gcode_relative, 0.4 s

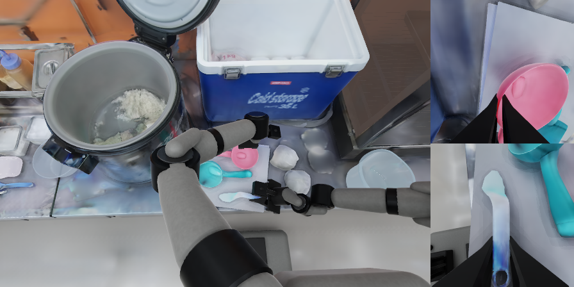R 263 36 24, 13 69 -71, 98 -19 0, 17. L 447 57 76, 1 0 -100, -100 0 -1, 5. Camera 94 183 900, 40 -2 -92, -4 -100 1

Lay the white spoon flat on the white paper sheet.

T1 G91 G1 X-0.1 Y0.4 Z0.4 A0.1 B-0.5 C-0.4 S4.2
T2 G91 G1 X-0.5 Y0.8 Z-0.4 A0.0 B0.0 C0.0 S0.0
